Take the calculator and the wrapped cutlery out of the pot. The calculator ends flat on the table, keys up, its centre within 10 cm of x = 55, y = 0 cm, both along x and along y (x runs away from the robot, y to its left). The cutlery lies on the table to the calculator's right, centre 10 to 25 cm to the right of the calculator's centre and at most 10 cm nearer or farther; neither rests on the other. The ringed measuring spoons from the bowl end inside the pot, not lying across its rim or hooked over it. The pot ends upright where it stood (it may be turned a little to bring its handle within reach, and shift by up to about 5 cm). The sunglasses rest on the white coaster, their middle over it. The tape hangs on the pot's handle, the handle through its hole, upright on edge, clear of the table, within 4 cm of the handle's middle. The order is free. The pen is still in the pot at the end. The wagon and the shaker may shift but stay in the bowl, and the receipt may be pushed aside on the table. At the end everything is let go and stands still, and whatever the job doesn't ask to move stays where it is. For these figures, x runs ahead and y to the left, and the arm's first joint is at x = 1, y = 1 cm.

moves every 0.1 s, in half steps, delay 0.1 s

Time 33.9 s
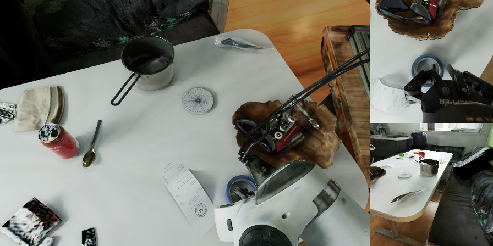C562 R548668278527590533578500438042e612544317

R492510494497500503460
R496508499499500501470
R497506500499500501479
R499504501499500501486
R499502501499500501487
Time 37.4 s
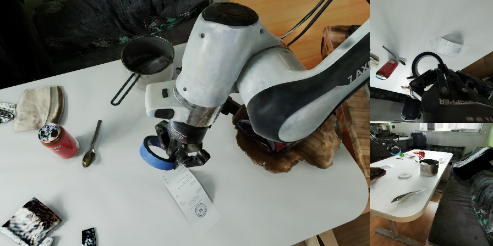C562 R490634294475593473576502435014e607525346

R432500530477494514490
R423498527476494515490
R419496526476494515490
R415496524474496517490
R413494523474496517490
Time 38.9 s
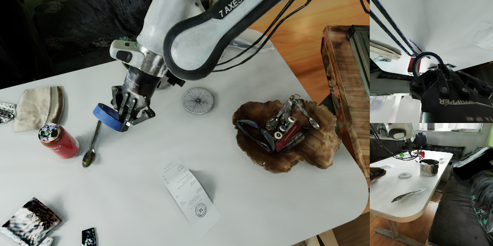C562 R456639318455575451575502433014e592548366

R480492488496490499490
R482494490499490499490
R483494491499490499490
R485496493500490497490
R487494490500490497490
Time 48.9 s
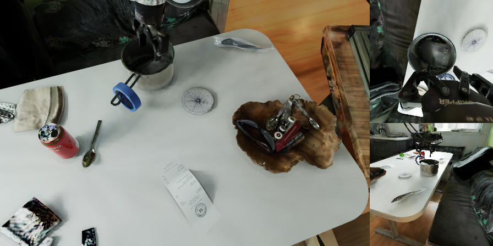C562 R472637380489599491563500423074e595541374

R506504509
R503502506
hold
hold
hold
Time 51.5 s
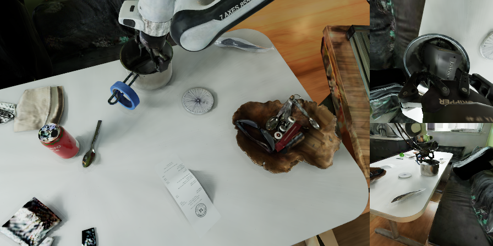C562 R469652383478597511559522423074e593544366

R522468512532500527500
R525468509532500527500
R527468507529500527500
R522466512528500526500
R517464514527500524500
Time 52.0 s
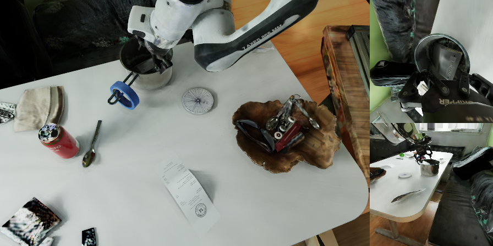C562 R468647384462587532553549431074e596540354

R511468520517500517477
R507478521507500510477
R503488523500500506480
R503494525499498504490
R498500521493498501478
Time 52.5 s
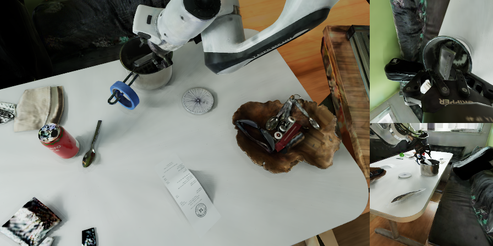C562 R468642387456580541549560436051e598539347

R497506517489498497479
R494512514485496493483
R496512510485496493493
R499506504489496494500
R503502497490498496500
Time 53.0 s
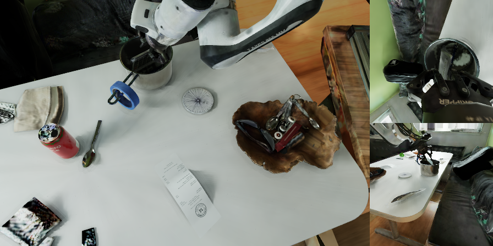C562 R466643390457582539549557434030e597539351

R506502492492498497470
R509504489493496496470
R509504492493496496473
R509502494494498497483
R509500497494498497489
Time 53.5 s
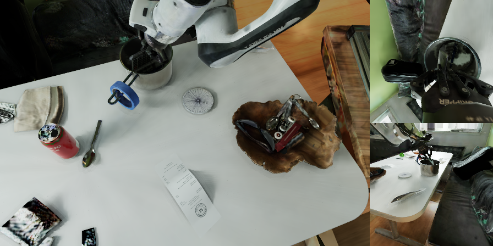C562 R466643390457583537550555433011e596540353

R509502497497500497489
R509502497499500499489
R509502497
R509502497
R507502499
R507502499
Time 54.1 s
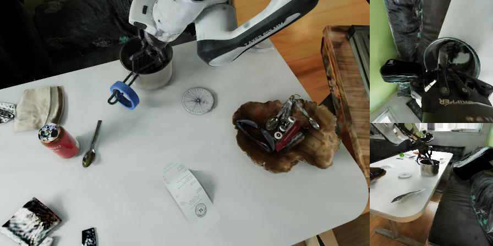C562 R466643390458584535551554433011e596539354

R506502500
R506502500
R503502500
hold
hold
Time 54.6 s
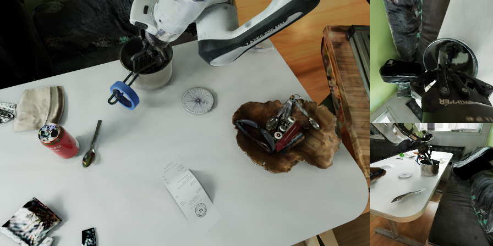C562 R467643390458584535551553432011e597538354

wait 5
R499502504
R499502504
R504482496
R510460487
R516422479
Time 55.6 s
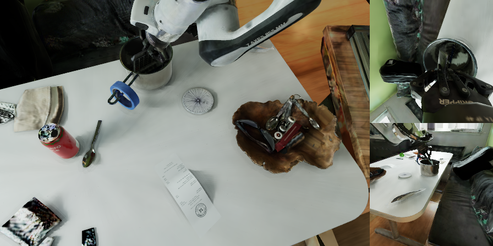C562 R467643389458584535551554433011e598537353

R520384472
R522346471
R526324472
R523362483
R538374496492500491490
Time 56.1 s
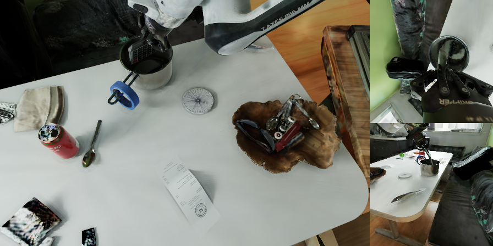C562 R469625384457583535550554432011e604527351

R552382511486498486490
R565398526475498480490
R572406531465498476490
R576416538459496473490
R576422538458496474490
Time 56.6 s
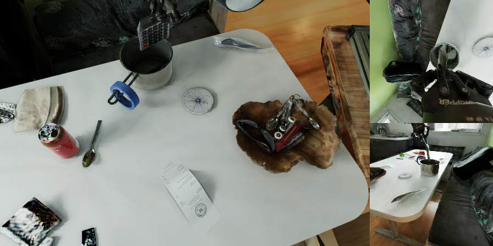C562 R480610388468591525554539425011e612515358

R575428536458496474490
R572430533458496474490
R568438529456496475490
R563444528455496474490
R559460523455496474490
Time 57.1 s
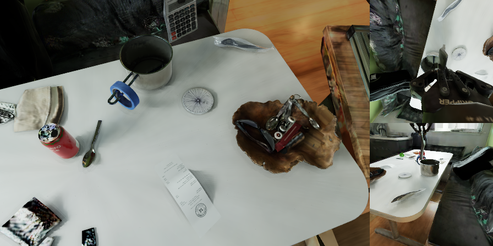C562 R497602396488599499558506418011e618509368

R558474519455498474490
R552496511456498475490
R547516505456498475490
R537538498461498477490
R528552495465498478490
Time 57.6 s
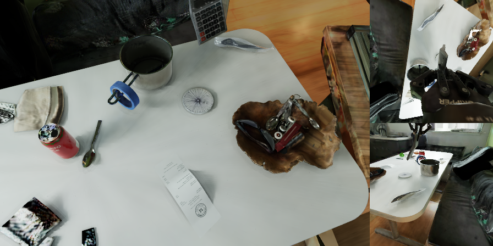C562 R513604397507595470555471421011e617510376

R521558490469498483490
R519560487470498484490
R520558486470498484490
R521556488470498484490
R521556490470500484490
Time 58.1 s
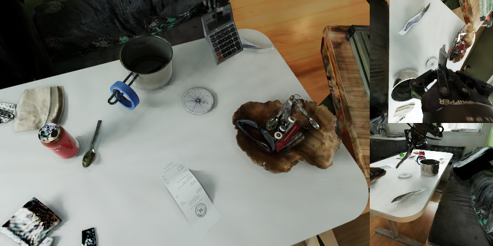C562 R523619392520585452549448429011e611517381

R520556492470500484490
R519558490470500484490
R519558490470500484490
R517560492470500484490
R516562493472500486490e467576555
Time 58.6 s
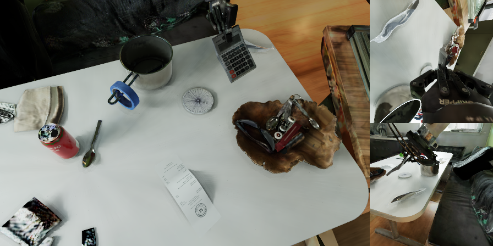C562 R532634387530572438540431440011e605525385

R504566499476500490490e470578552
R496566504480500494490
R486542511487500498490
R479536512490500501490
R474528514494500503490
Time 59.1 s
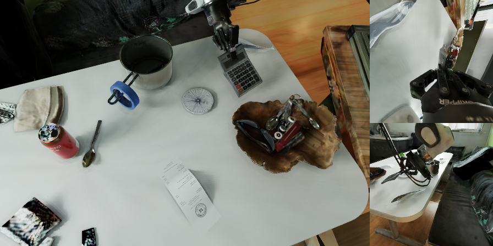C562 R538649384536562430534422448011e600536391

R472524514496500504490
R472518517496500504490
R470516518497500506490
R470514518497500506490
R470514518497502506490
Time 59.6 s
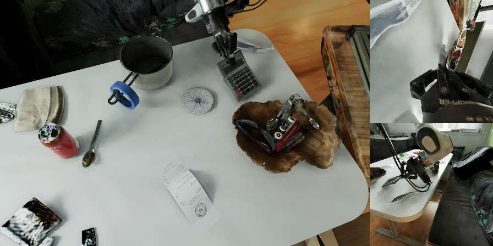C562 R538655384537561430533421449011e598541391

R470512518499502507490
R470508518499502507490
R471504519499502507490
R471504519500502506490
R471504519500502506514
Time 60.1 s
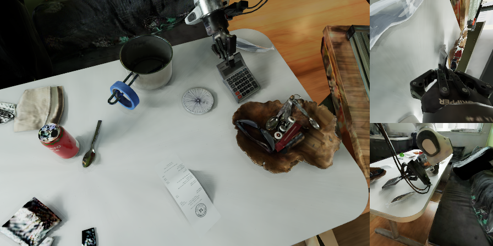C562 R538657384537560429534420450011e598543392

R470504521500502506505
R469504522500502506519
R471502522500502506511
R479500518500502503527
R483496514500500503518
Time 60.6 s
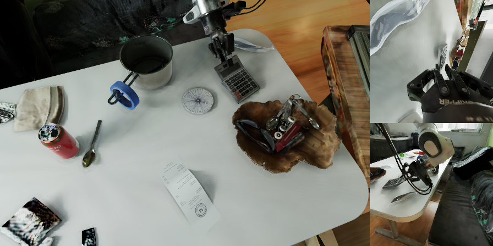C562 R535658386535561429534421450029e597545393

R484494510500500503530
R486492508499500501523
R487492507499500501529
R489492508499500501520
R490490507500500500512
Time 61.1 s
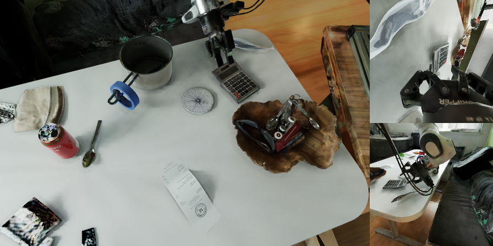C562 R534659387535561429535421449068e597546394

R491488506
R493488504
R494488506
R496490504
R499492504
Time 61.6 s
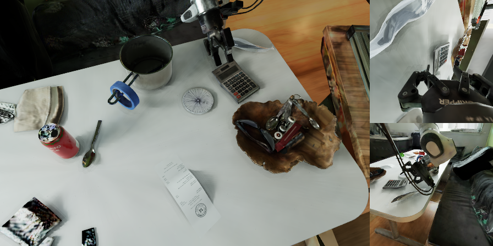C562 R533659387534561429536421449075e597547394

R501496501
hold
hold
hold
hold
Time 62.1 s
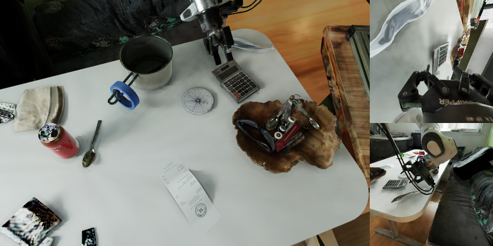C562 R533658388534561428535421450075e597547395

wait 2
R491502517
R480504531
R470502546
R463502556
R464462552
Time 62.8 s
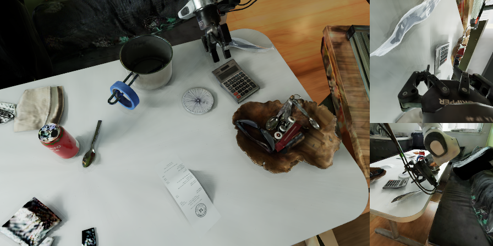C562 R531657391535561429535421449075e597549396

R470424543501498501500
R498416513510496507495
R524420485518492513495
R556442457524490516490
R580462439528490520495
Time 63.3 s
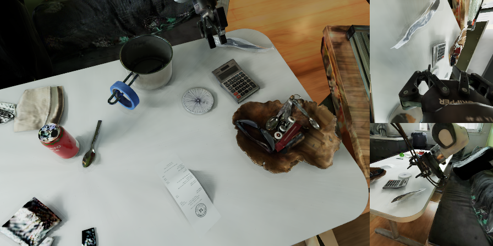C562 R527647397534564431537424447070e598547397

R601476432531488523491
R615482432531488523500
R624482435531490523493
R624480438529490524500
R624478441531490526493
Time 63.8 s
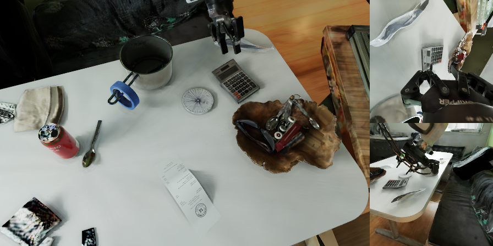C562 R538644386531578446548438438059e607523384

R622478442529490527500
R621478443529490527500
R619478445529490527500
R615476446531490526500
R614476445531492526500
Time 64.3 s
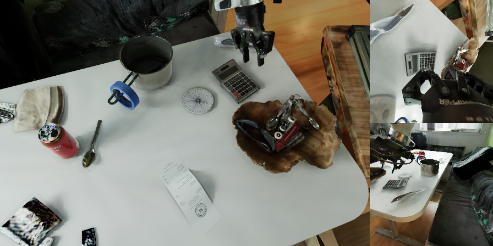C562 R553643374524590463559456432054e624505373

R611476445531492526500
R610476443528492526500
R607476443528492526500
R605476445528492526500
R604476446528492529500
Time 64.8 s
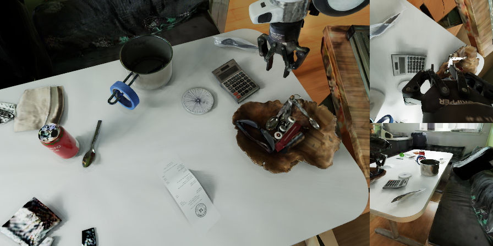C562 R569641364515597482568476430054e644495368

R601478446527492527500
R578480463517494523500
R564500474513496519500
R550518485508498517500
R541530488508498514500
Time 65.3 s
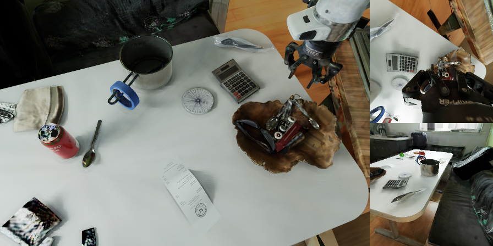C562 R581639355506600496573493432054e659491366

R534528492506498511500
R523528495504498510500
R514526500501498507500
R511528503
R508528503
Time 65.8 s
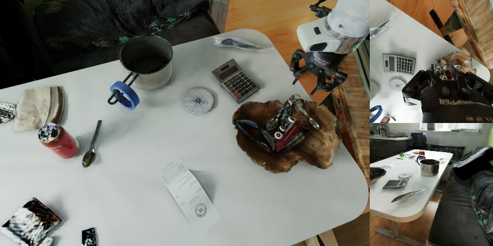C562 R585644353502600500574498432054e658491365

R508526503
R508526503
R508524503
R508520503
R507512504
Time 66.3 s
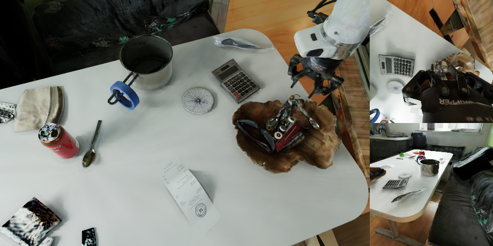C562 R585648353502600500574498432054e653492364

R506506503
R506502503
R504500504
R504500504
R507500504
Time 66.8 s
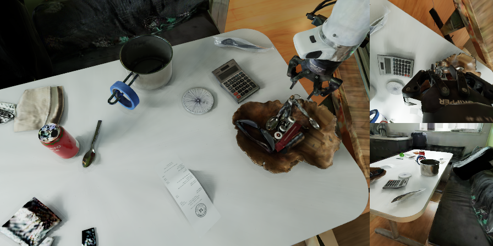C562 R585649353502600500574499432054e652492364

R508500503
R507498501
R504498501
R501496501
R500494500
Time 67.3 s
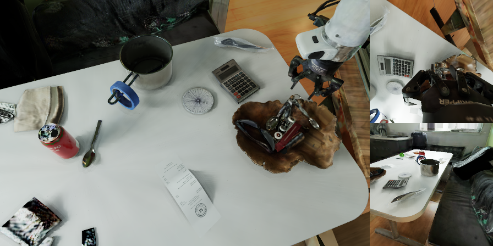C562 R586650353500600500574500432054e652492364

R500494500
R500496500
hold
hold
hold
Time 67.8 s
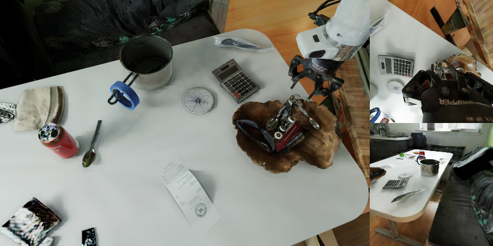C562 R586649353500600500574500432054e652492364

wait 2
R499512496
R496526493
R494536491
R493544490
R493546490
R492538491
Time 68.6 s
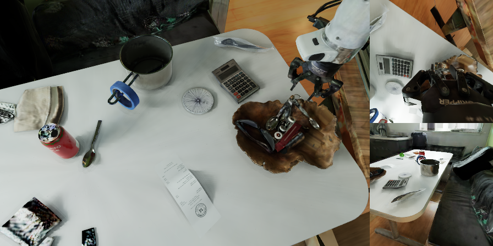C562 R587652353500600500575500433054e650493364

R489534491
R486530491
R485530493
R486532494
R486532494
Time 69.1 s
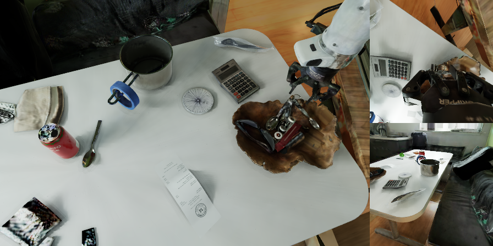C562 R587656353500600500575500434054e644494363

R486528494
R486522494
R487518496
R486514497
R486512497500504500460
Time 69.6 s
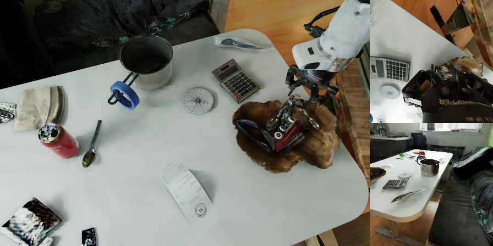C562 R587658352500600500575500434054e641495363

R486512497500504500460
R489512497500504500460
R493510499500502500460
R497508500500500500469
R500506500500500500472
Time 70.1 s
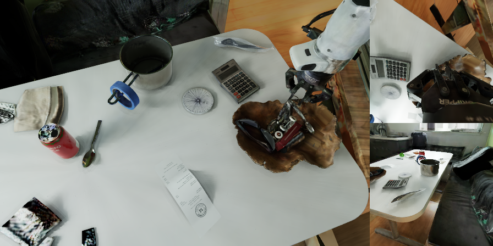C562 R585659352500600500574500432029e639496363

R503504500500500500472
R504504501500500500472
R504504501
R506504503
R507504501
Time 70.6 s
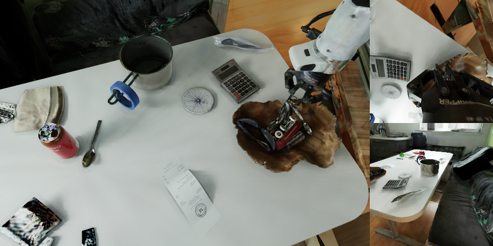C562 R585659352499600500574500432029e639496363

R507504501
R507502501
R507502501
R507502501
R507502501
R507502501
R507502501
R507502501
R507502501
R510492513
R515482524
R519468534
R523454547
R529436553
R532420553
R529398544
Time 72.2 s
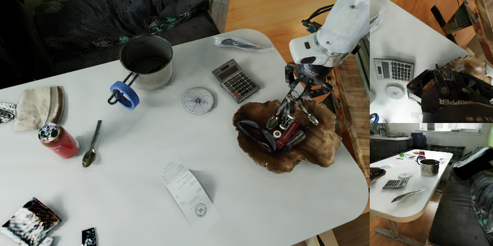C562 R585656356499600500573500432029e644495364

R526380536
R524354522
R523336509
R507324504501496501490
R493320504501494501490
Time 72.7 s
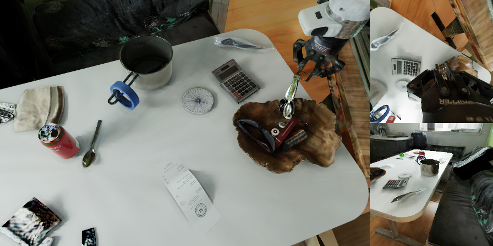C562 R585637361501600500573500431029e666490366

R460332514504490501490
R437348525508486500490
R418366536513484499490
R406380538514482497490
R398388538514482495490
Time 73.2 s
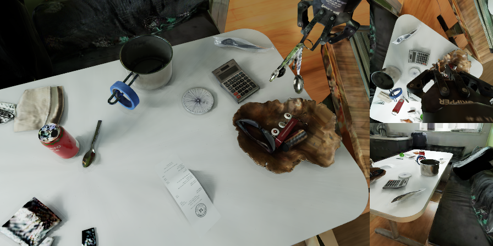C562 R574609364497600504576505435029e683491367

R395392535514482492490
R394396534514482492490
R392398533514482492490
R402410529514484492490
R412422524511484492490
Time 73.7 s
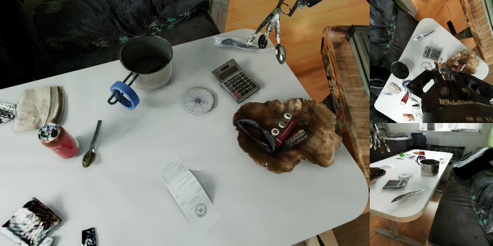C562 R554590371496599513581511442029e672490366

R418436522511484492490
R419442520510484490490
R418450522511484492490
R415456522510484493490
R412464522510484493490
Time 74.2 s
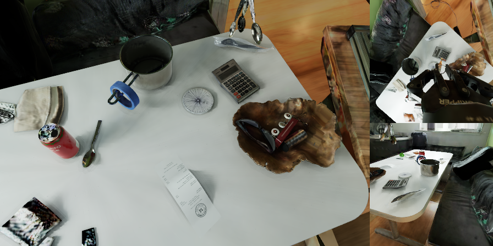C562 R537581376495598520585515449029e658491366

R412472522510484493490
R412480522511484492490
R411488520510484493490
R411498520509484492490
R411504520509484492490
